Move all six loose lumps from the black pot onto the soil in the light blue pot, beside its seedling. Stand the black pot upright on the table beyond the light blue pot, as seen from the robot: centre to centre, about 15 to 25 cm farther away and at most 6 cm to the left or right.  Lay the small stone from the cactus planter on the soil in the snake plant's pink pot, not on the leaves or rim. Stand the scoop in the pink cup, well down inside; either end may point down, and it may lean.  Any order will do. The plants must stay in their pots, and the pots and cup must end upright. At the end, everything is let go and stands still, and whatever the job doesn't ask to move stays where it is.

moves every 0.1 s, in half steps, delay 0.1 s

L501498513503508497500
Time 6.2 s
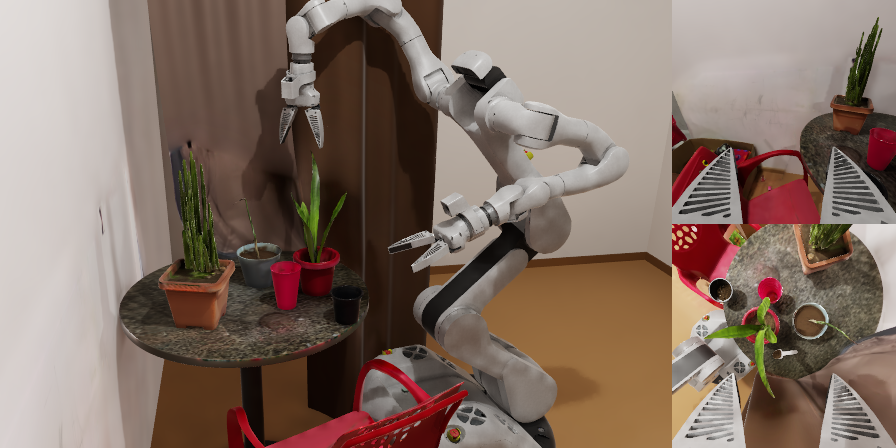C520 R472614732498600501408497540119e528520781 L538662624413533465464502593119e692612681

L503496527507516494500
L504502553510526491500
L503510572513532488500
L503510550510520491500
L499510549509518493500
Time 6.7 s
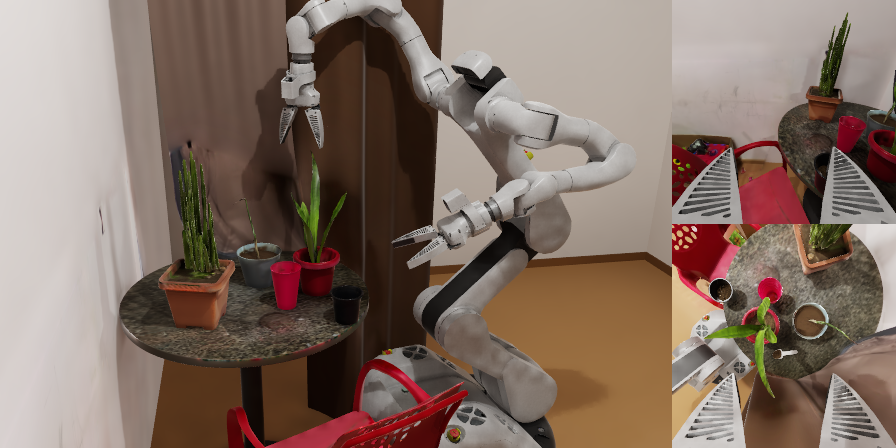C520 R472614732498600501408497540119e528520781 L539662634410541483480497598119e695609677

L497514565511524493500
L497512559509522493500e505500453
L497512559509522493460e501504445
L497516567510526491460
L495516566509524493461
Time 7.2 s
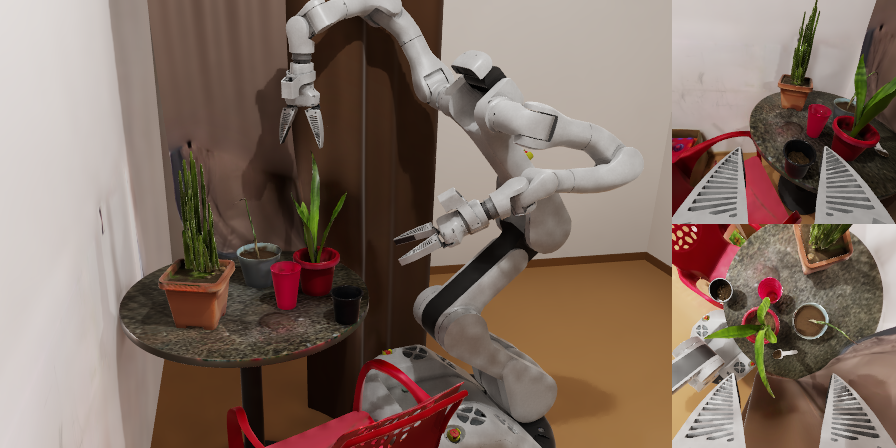C520 R472614732498600501408497540119e528520781 L539666648412548503498489599087e695610668

L493516566507522494487
L491520571509524493494
L491522576510524491500
L494514545506514496500e482520451
L492512546506514496500e478520449
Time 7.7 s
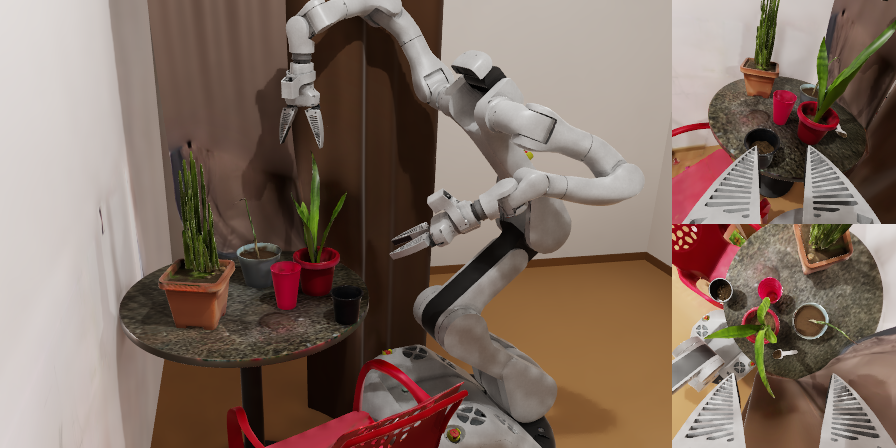C520 R472614732498600501408497540119e528520781 L537670665418552523516481597060e690618655

L491522559505518493500
L487524570505522491500
L490516543504514495500
L487516540503512497500
L486522556504514495500
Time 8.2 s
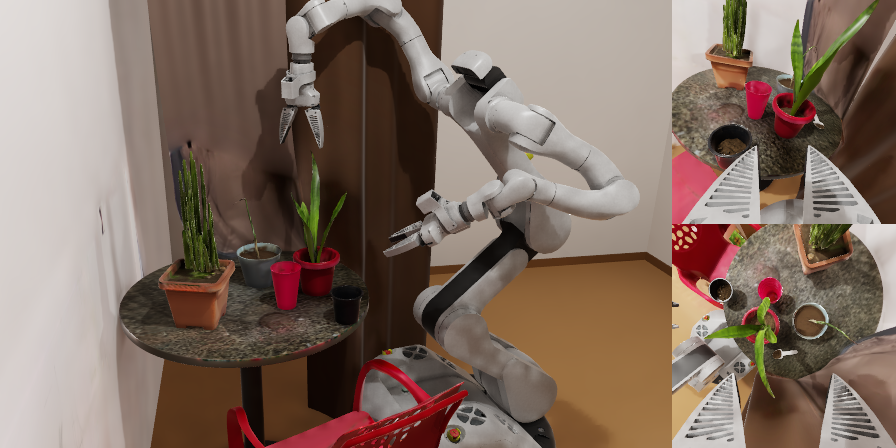C520 R472614732498600501408497540119e528520781 L535674678425554537528475593060e682626644

L480526565505516493500
L485516541501512496500e452530457
L482516538501510496500e449528458
L481524553502512494500
L476526559502514494500
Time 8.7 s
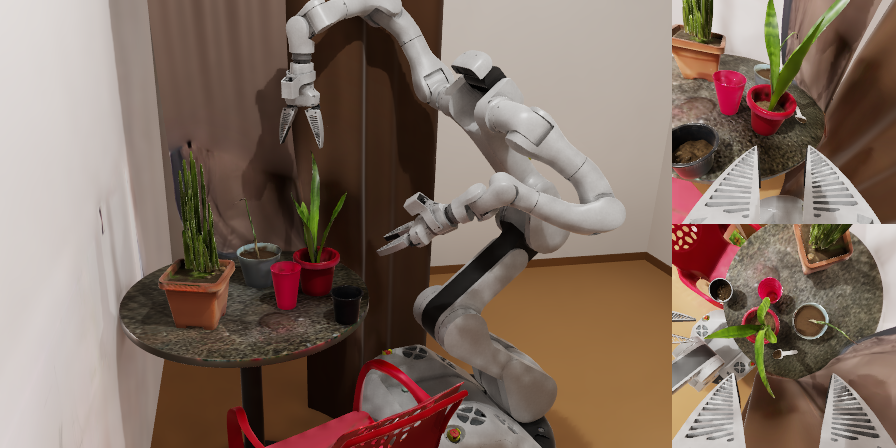C520 R472614732498600501408497540119e528520781 L532680693432556547537470588060e670635635

L479516535499508497500
L474516535498506499500
L473522550499508497500e431532479
L467526554500508496500e417536478
L474518531497506497500
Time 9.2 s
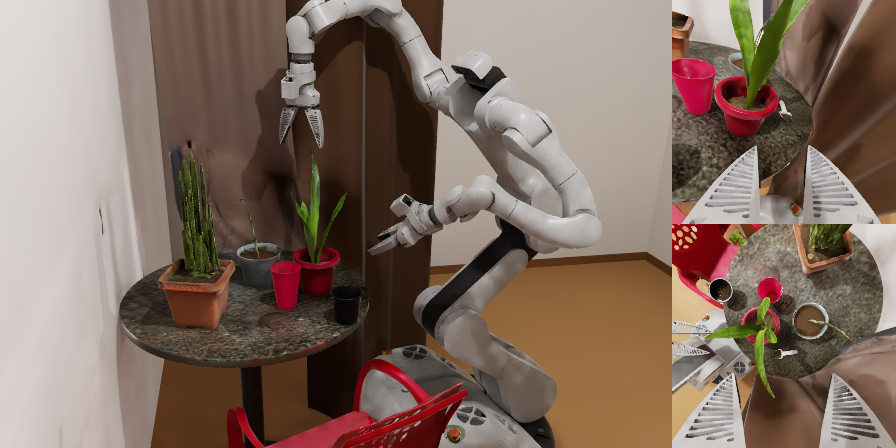C520 R472614732498600501408497540119e528520781 L527685707438558554543467584060e655645632

L471518532496504499500
L466522547496504499500
L460526551496504499500e421532507
L467516531e443516494
L464514529496500500500
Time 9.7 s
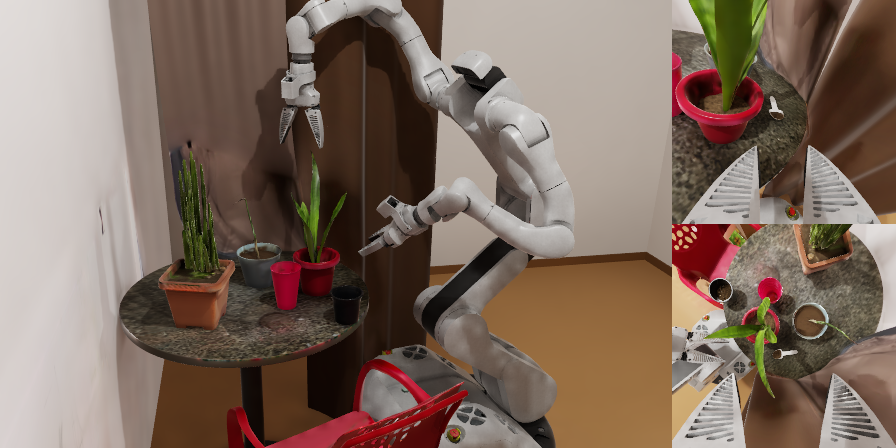C520 R472614732498600501408497540119e528520781 L521691719442560555546468583060e638652633

L458522540494500500500
L450524548494500500500
L463516531
L461516530493498502500e445510512
L455524537489496502500e432512522
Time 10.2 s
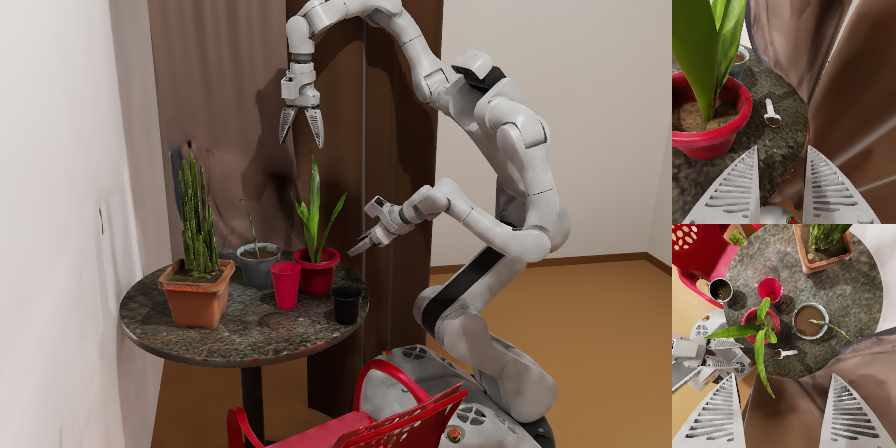C520 R472614732498600501408497540119e528520781 L512696728443563553546472584060e625657638

L442522542489494502500
L456512526493496502500
L456512526492494504500
L448524530486490503500e441504538
L441524540486490503500e431502549
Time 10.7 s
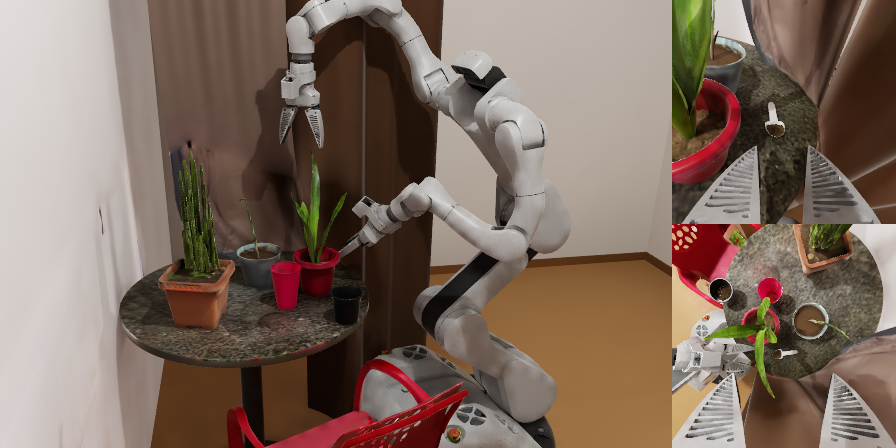C520 R472614732498600501408497540119e528520781 L502702737440567544543480588060e612660646

L451512522490492503500
L455510518490492503500
L455516518488490504500
L456514520488490504500
L462510516490492503500e461492526
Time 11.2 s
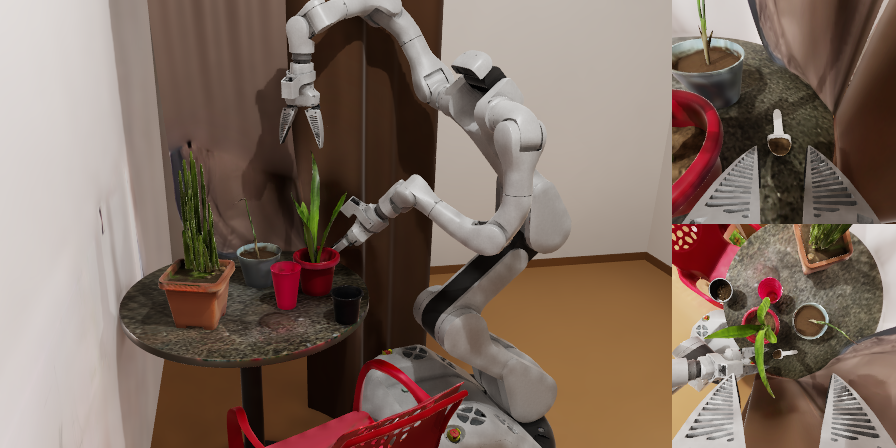C520 R472614732498600501408497540119e528520781 L491707743435569532536491593060e601660656

L469508514493494502500e464492517
L481502506
L485502505497498501500
L486506503496498500500
L486508503
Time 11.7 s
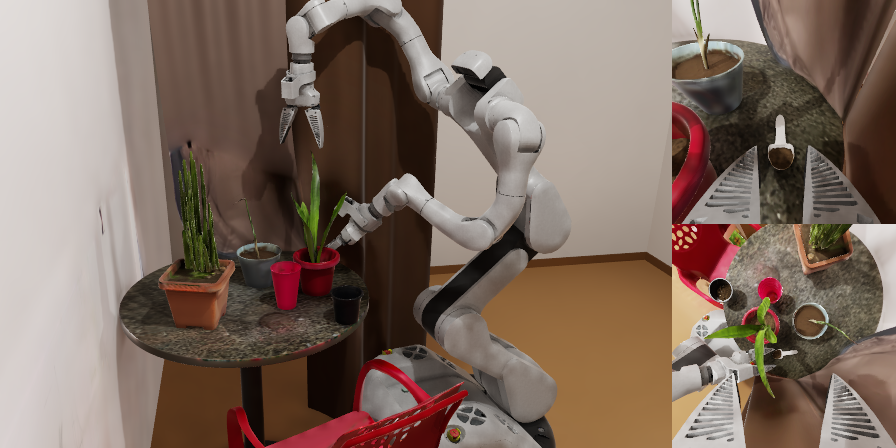C520 R472614732498600501408497540119e528520781 L486709745433570526532496595060e595659661

L489506502497498501500
L489506502497498503500
L489504502496498500500
L489504500
L489504500496500500500
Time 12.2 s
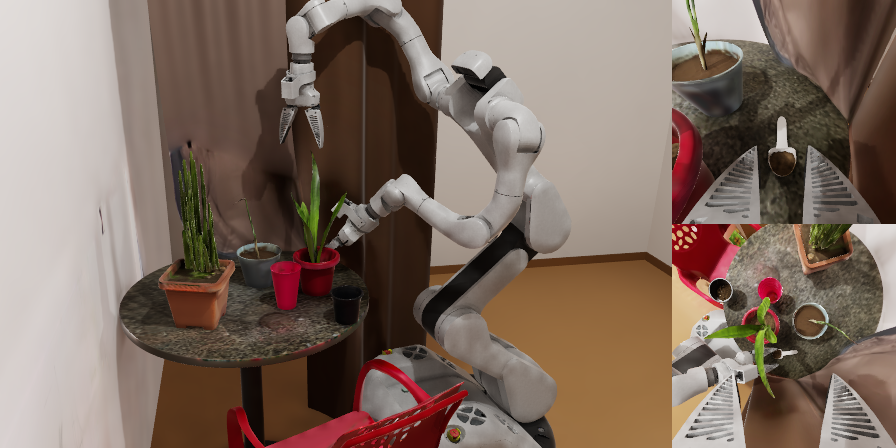C520 R472614732498600501408497540119e528520781 L483710746433570523531499595060e592658663

L492504497
hold
hold
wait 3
L499514502500498496500
L499528502499498491500
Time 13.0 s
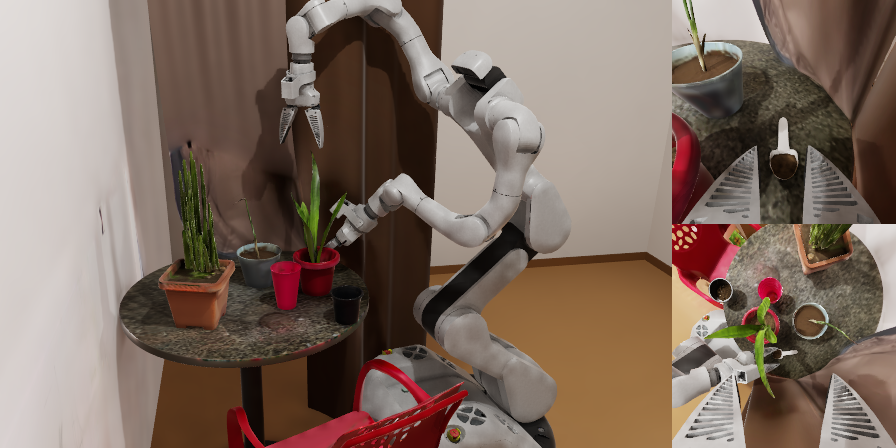C520 R472614732498600501408497540119e528520781 L482712746433571522531500595060e591658664

L497530501499498491500
L499526504498500493500
L499522504
L499514502
L499512502
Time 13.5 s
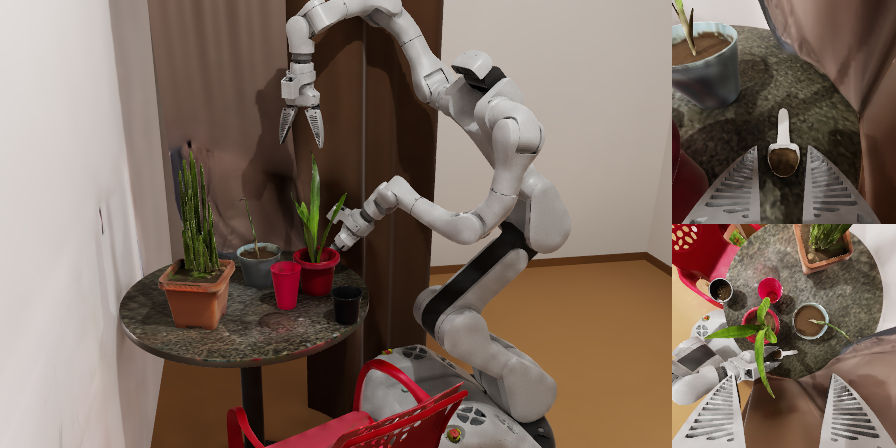C520 R472614732498600501408497540119e528520781 L481717746436574520530500595060e588657666

L501512503499500497500
L500512500
L500510500
L498512499
L499510502
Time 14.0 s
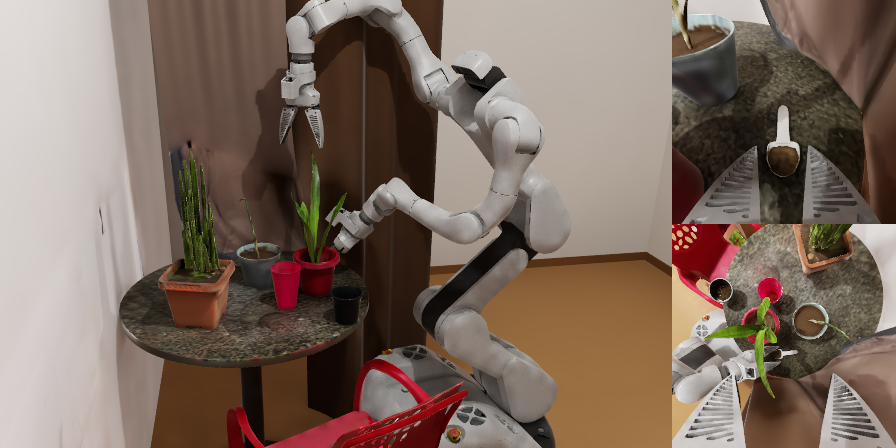C520 R472614732498600501408497540119e528520781 L481720746437575519530500595060e588656667

L500506500
hold
L502502501501500498494
L502502501501500498494
L500502500501500498488
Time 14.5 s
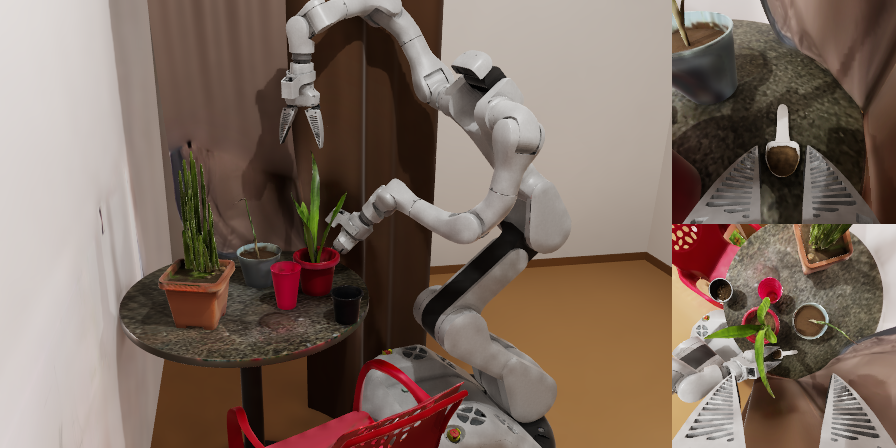C520 R472614732498600501408497540119e528520781 L481721746437575519530500595056e587656667

L503502499500500500488
L502502501500500500488
L502500501500500500488
L502500501500500500494
L502500501500500500494
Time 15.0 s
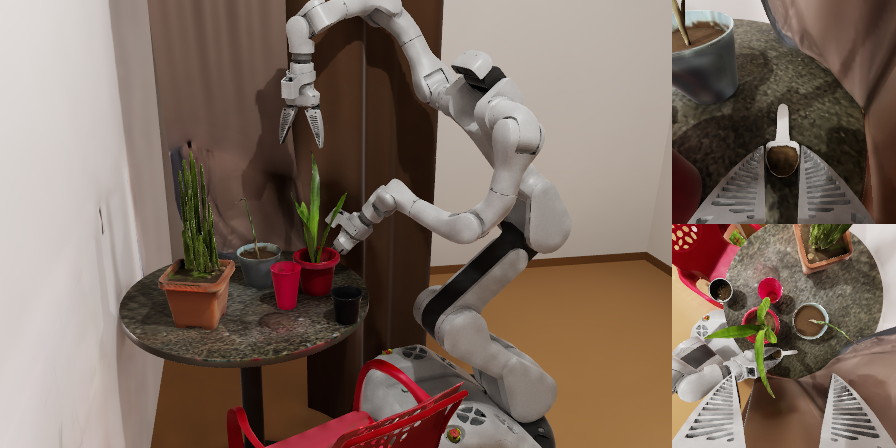C520 R472614732498600501408497540119e528520781 L481721746437575519530500595044e588656667

L502500501500500500494
L500500500500500500504
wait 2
L509482499
L517464495
L522462493499508502500
L526468493496514505500
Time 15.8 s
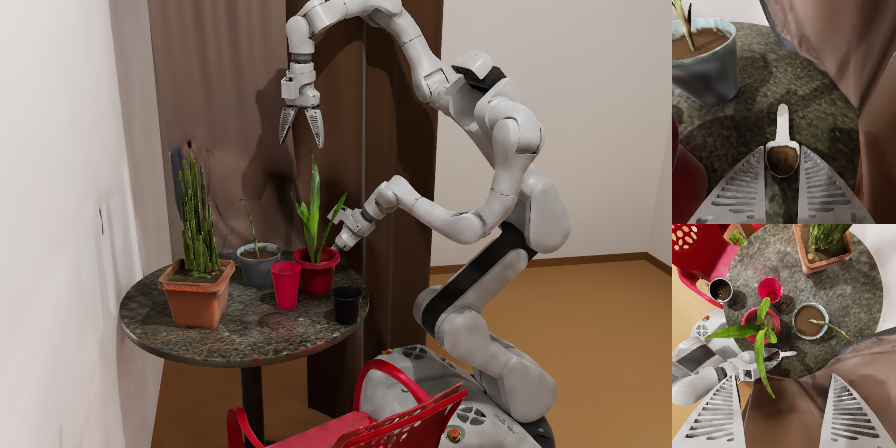C520 R472614732498600501408497540119e528520781 L483717746437575520531501595044e589657665

L541478487495526509500
L552478485495534513500
L552484468493536514500
L550486463492536516500
L543482458492536516500e486452369
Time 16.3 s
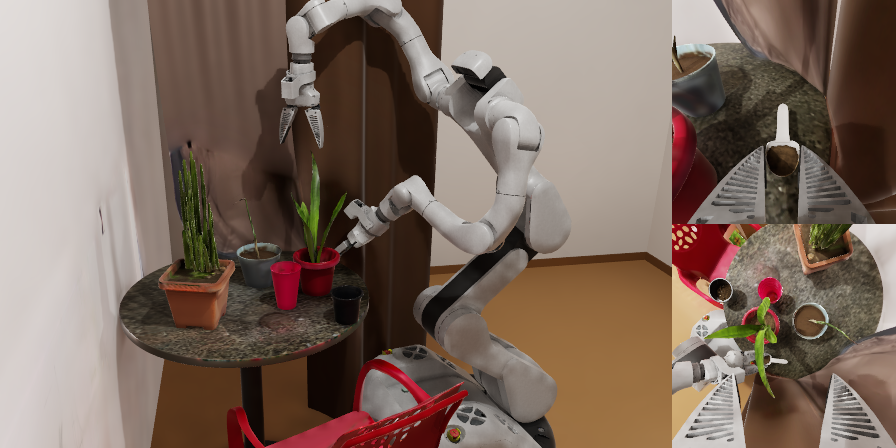C520 R472614732498600501408497540119e528520781 L496711744438571534554507584044e592655647

L536478454490534516500e481438372
L526474448489534517500
L523472449489534517500
L516470444487534519500
L514468445485534518500
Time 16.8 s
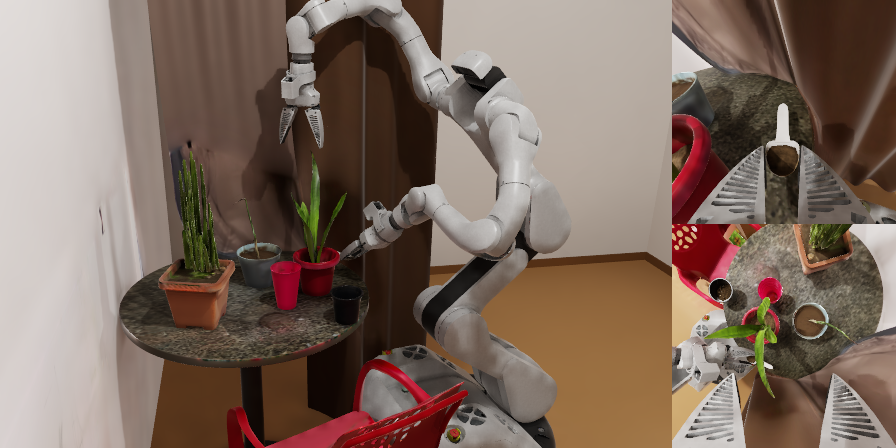C520 R472614732498600501408497540119e528520781 L508707736443566548576521562044e589641620

L509464446483532517500
L505462446483532517500
L500460447482532519500
L497460445482532519500
L494458447480532518500
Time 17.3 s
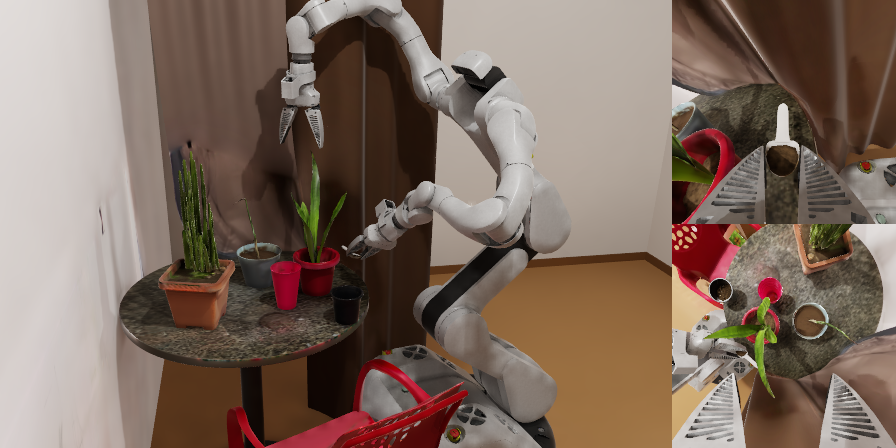C520 R472614732498600501408497540119e528520781 L513700725450566555586538533044e587621604

L490458445480530518500
L485456448479530518500e516434468
L485458448479530518500
L482458451479530518500
L482460451478530520500
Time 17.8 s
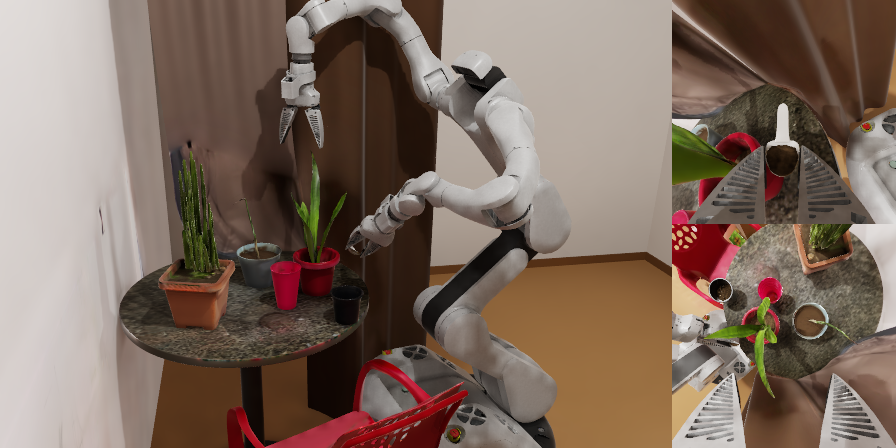C520 R472614732498600501408497540119e528520781 L512692713456570556585553501044e590605595

L474458450476528519500
L472462449474526518500
L467462451476526519500
L466464453476528519500
L462464454473526520500
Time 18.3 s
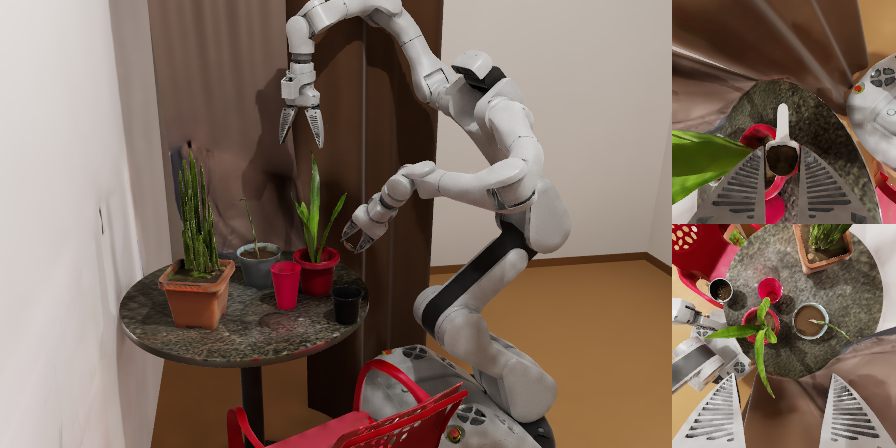C520 R472614732498600501408497540119e528520781 L508683702459574553572562470044e591593592

L457460454473526520500
L453460459473526520500
L451462460473526520500
L449464464473526520500
L447466465473526520500e481486506
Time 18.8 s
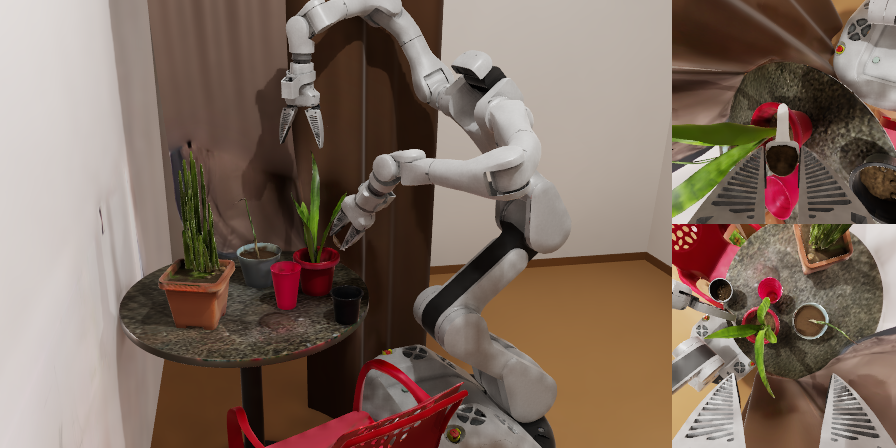C520 R472614732498600501408497540119e528520781 L498676692458579545552562441044e589585592

L445466469473526520500e478490507
L450476475474526518500
L444476477474526518500
L440472478473526520500
L437474481473526520500
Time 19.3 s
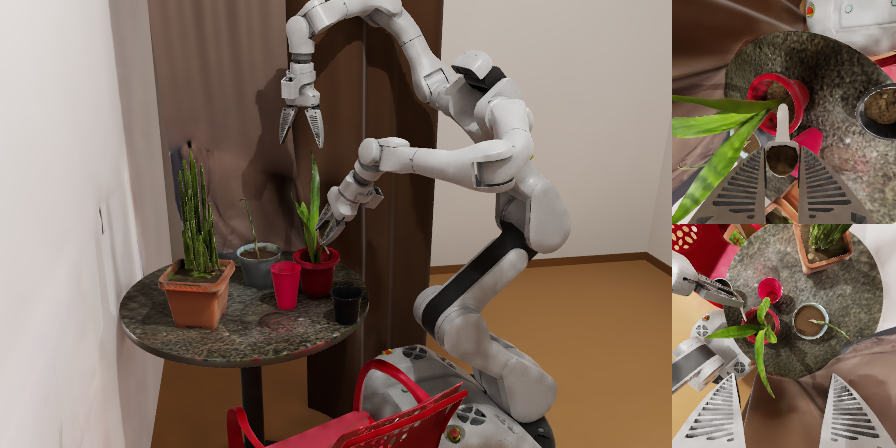C520 R472614732498600501408497540119e528520781 L485669685454581537527552419044e583581594

L436478483473526520500
L436482489474526518500
L436486494474526518500
L437490498474526518500e454498526
L444494501475524514500e459502525
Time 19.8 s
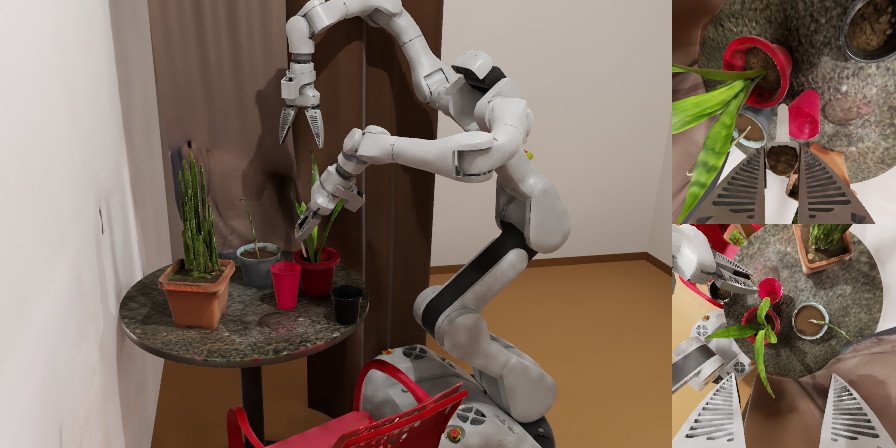C520 R472614732498600501408497540119e528520781 L470666681448580529500534406044e573578599

L462498505484516509500
L469500508488514508500
L468500505488514510500
L473502503486514508500
L479502505490512505500
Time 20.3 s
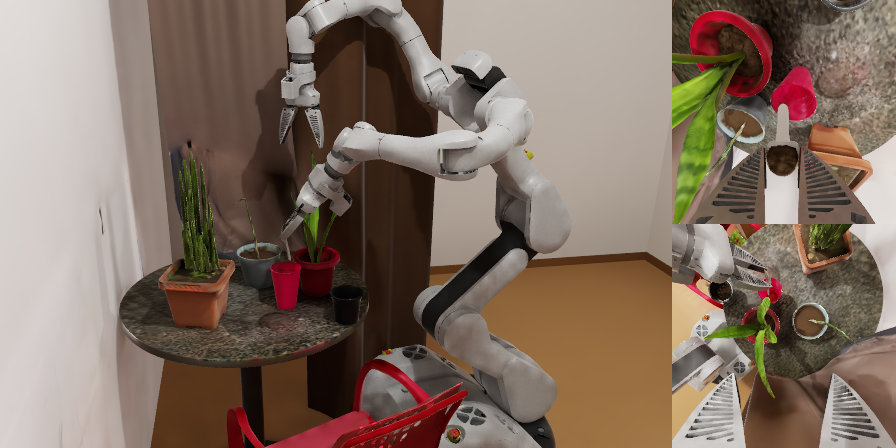C520 R472614732498600501408497540119e528520781 L461666682444579526484520403044e566578604

L482498502492508505500
L485502501492508505500
L489504502492508504500
L489504502492508504500
L489502502492510504500
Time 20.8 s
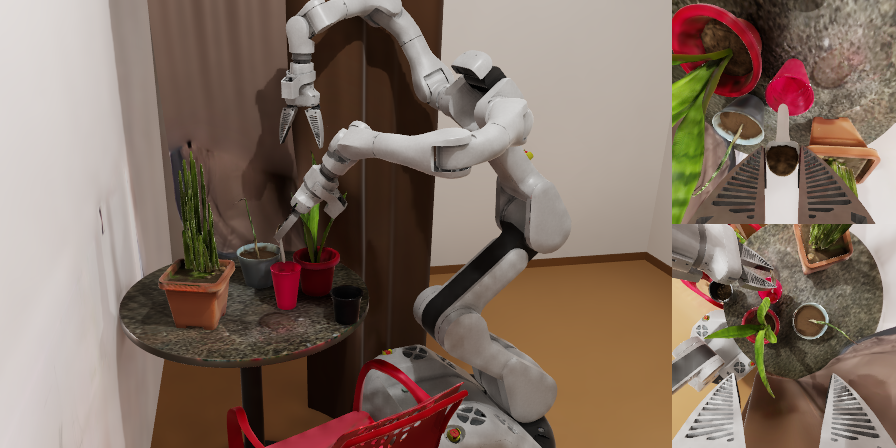C520 R472614732498600501408497540119e528520781 L457667682444579525476513404044e563577606

L489504500492510504500
L492502499494506504500
L496500499
hold
hold
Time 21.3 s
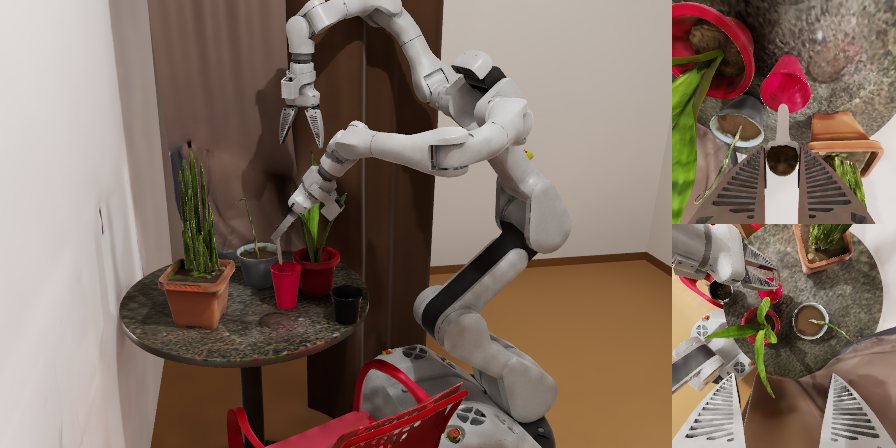C520 R472614732498600501408497540119e528520781 L456668683443578524471509405044e562577607

hold
L502518501
L504536500
L510550502
L510554502
L512558502
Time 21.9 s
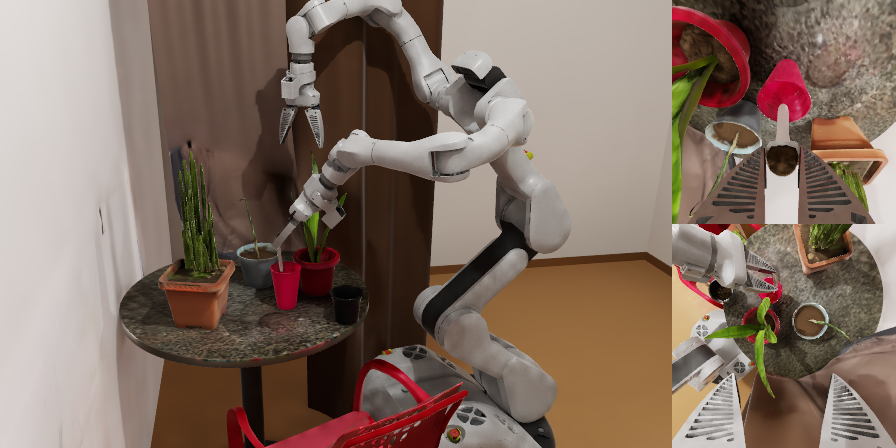C520 R472614732498600501408497540119e528520781 L456675683443578524471508405044e562580607

L510556502
L508536503
L506530502
L503530499
L504532500
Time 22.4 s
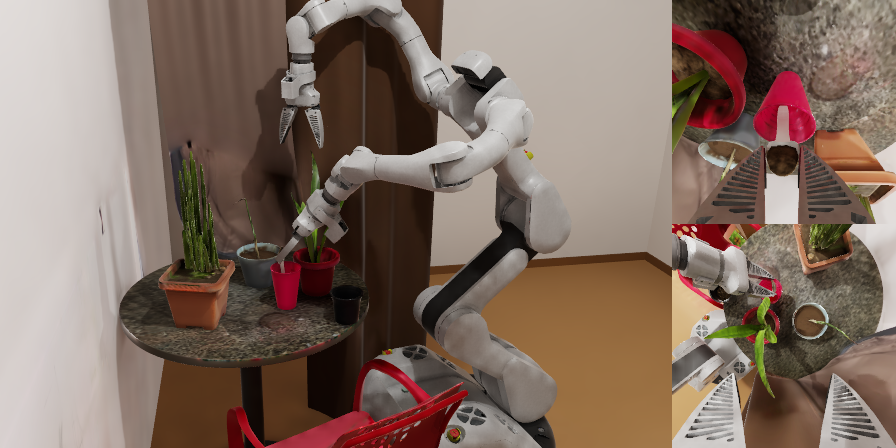C520 R472614732498600501408497540119e528520781 L458685683443578524471508405044e562586607

L503524499
L503518499e502522501
L501516498e502520501
L501516496
L501514496
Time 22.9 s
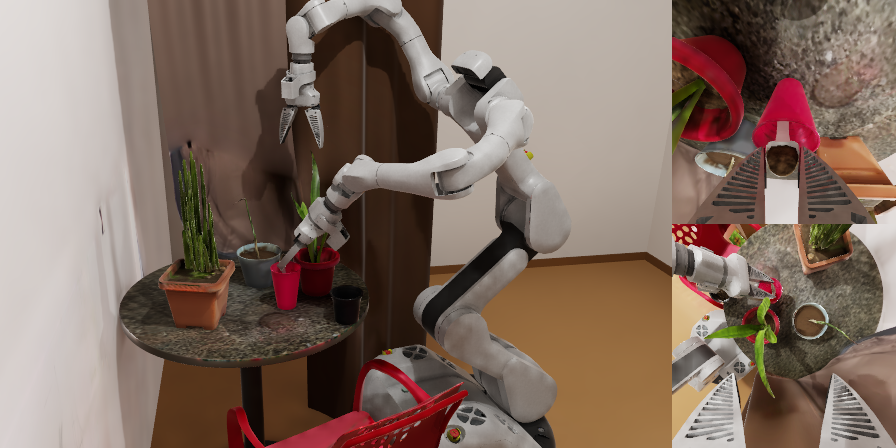C520 R472614732498600501408497540119e528520781 L459690683443578525471509405044e563590607

L501512498
L501512498
L501512498
L499506497
L497502497
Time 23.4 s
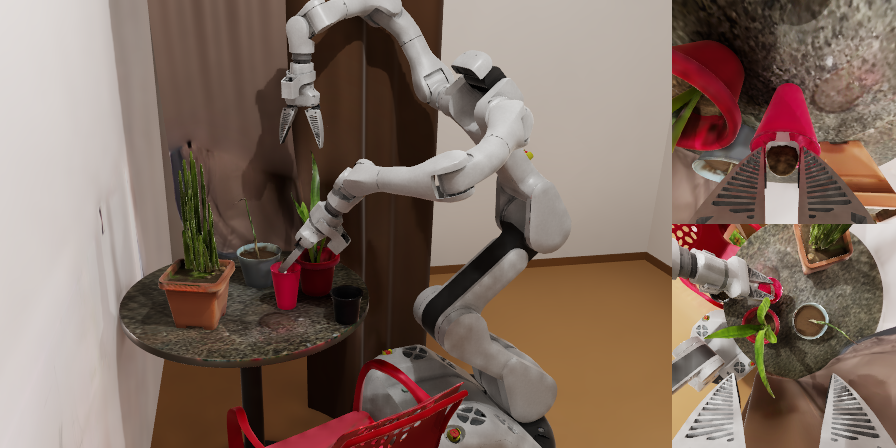C520 R472614732498600501408497540119e528520781 L460693683443578524471508405044e563592607

L497500497500498500514
L496500499500498500511
L496500499500498500508
hold
hold
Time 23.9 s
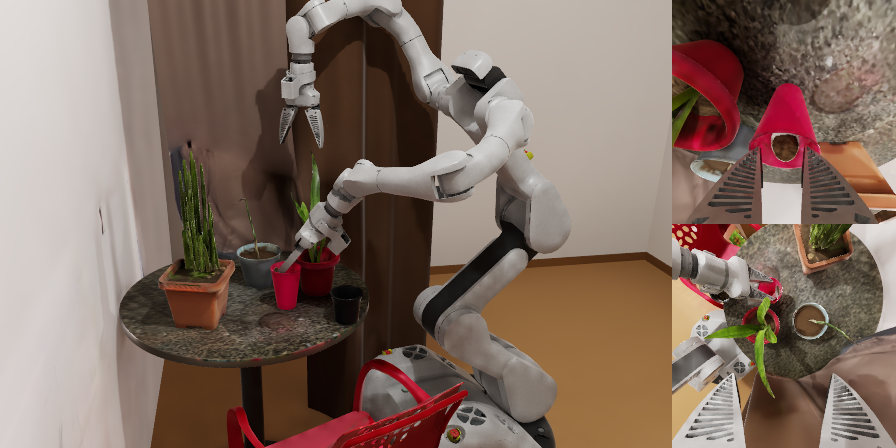C520 R472614732498600501408497540119e528520781 L460693683443578524471508405053e563592607

hold
hold
hold
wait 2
L508476496
L515454495
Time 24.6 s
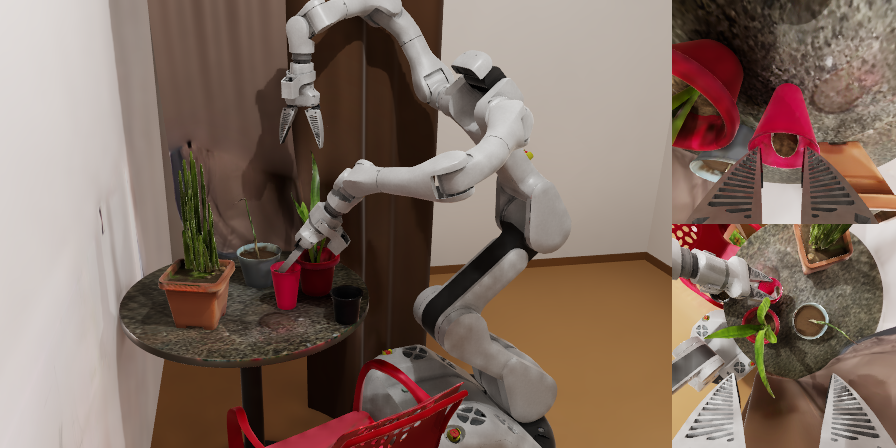C520 R472614732498600501408497540119e528520781 L460693683443579524472509404053e563592607

L514454490498498506500
L511468487498496512500
L522484480498490523540
L534494470499484532540
L560512469500484528540
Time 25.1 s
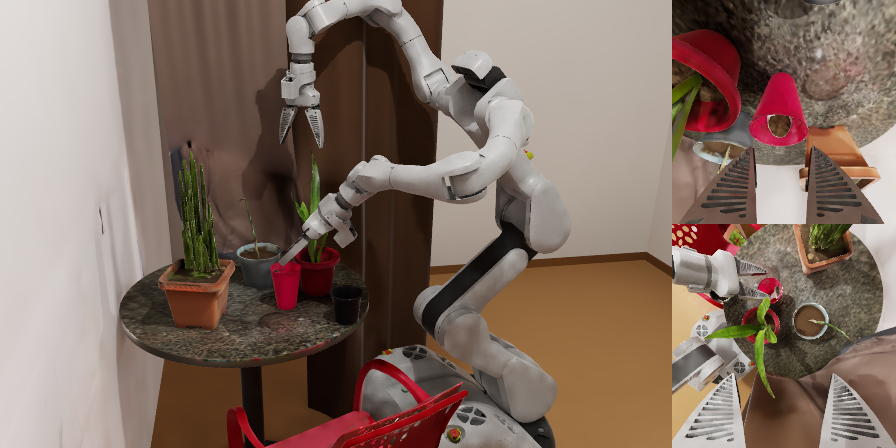C520 R472614732498600501408497540119e528520781 L462684679432571519476504403080e571592602

L574520468502486524529
L565518473502488518519
L567522476501490513507
L569520474501492515500
L575526475501492513500e576542490
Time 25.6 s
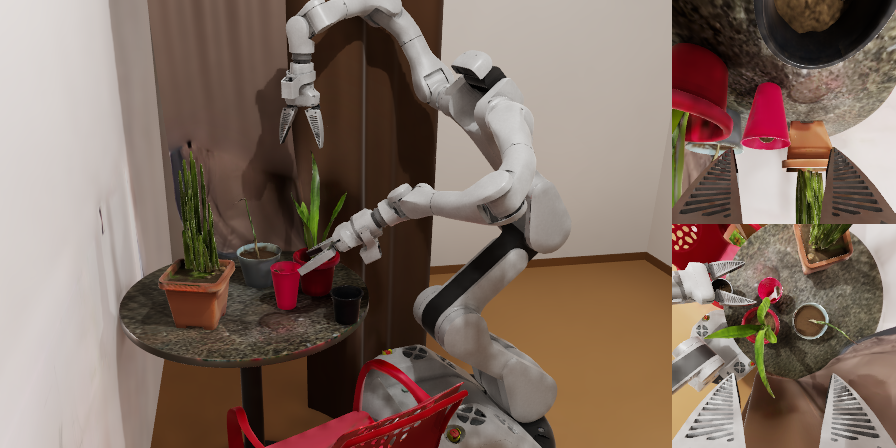C520 R472614732498600501408497540119e528520781 L476686672417555511487500401118e588603596

L575528475502492511500e576536492
L579532478501494509500
L580532479501494509500
L555520484502496505500
L554522486502496505500
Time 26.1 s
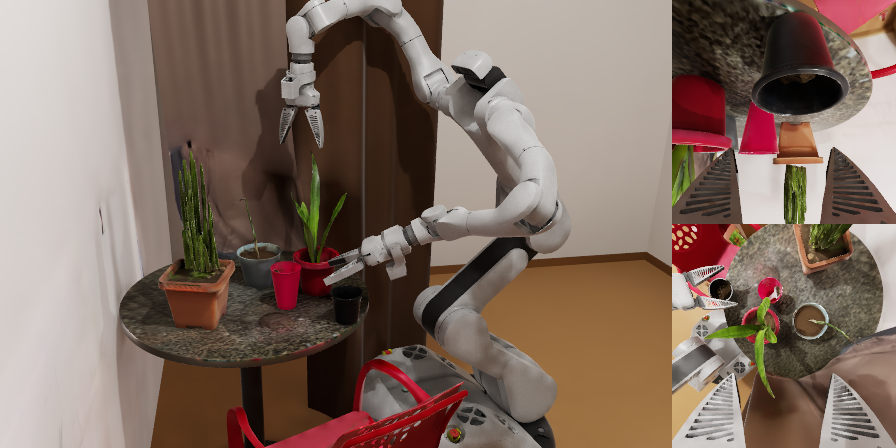C520 R472614732498600501408497540119e528520781 L493691666411546506492499400119e603611594

L554516488501496509500
L559526485
L548522486501498503500
L536514490500498504500
L530514494
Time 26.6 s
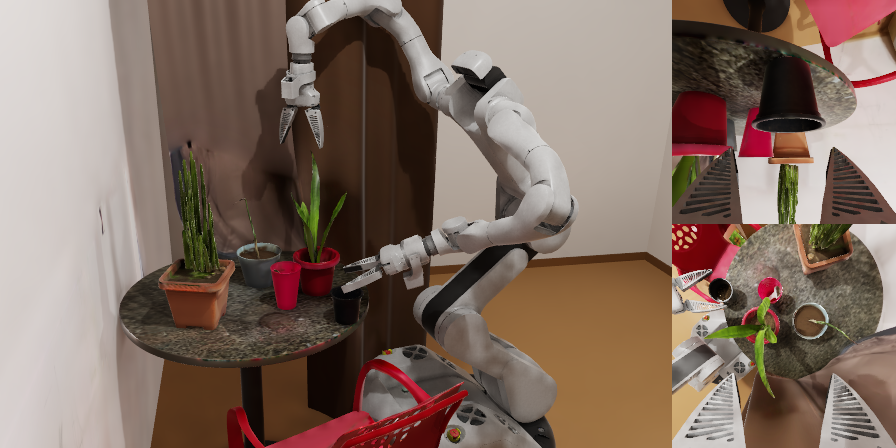C520 R472614732498600501408497540119e528520781 L504694663409540504495500400119e611613595

L525512494500498504500
L522512493
L520512497
L515506499499500502500
L513506499
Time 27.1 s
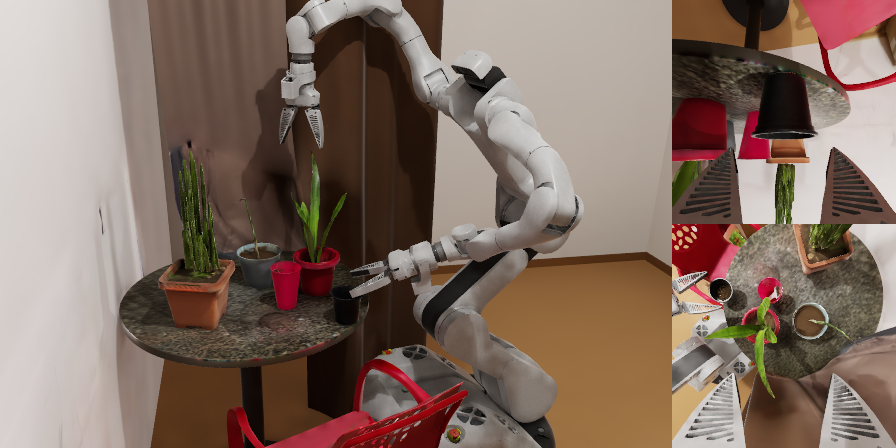C520 R472614732498600501408497540119e528520781 L508696661407538503496500400119e613615595

L513508500499498502500
L511506500
L512506502501500503500
L508502501
L506502502
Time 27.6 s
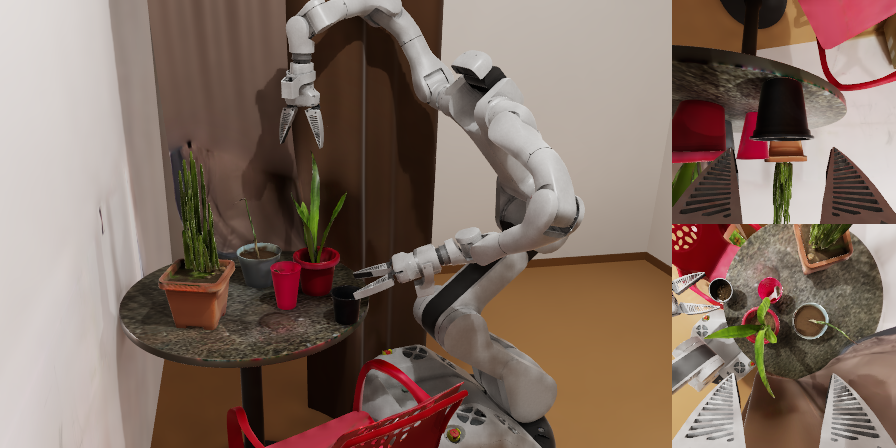C520 R472614732498600501408497540119e528520781 L511698660407536502498500400119e614617596

L503500503
L503500503
L503500503
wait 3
L493518502
L484534503
